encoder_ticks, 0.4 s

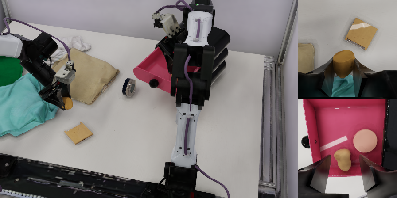R joints 3 102 96 -65 -31 -57, 380 -221 193, 24 54 -81, 91 -40 1, 60. L joints -22 89 54 -42 44 74, 236 110 86, -11 -71 -70, -98 18 -3, 31. Camera -659 -363 1048, 70 15 -70, 21 -98 0
2080,3209,3142,1312,1695,1396,60,1801,3058,2660,1575,2543,2888,31

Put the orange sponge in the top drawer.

1972,3010,2971,1412,1753,1623,60,1686,3037,2847,1644,2438,2480,20
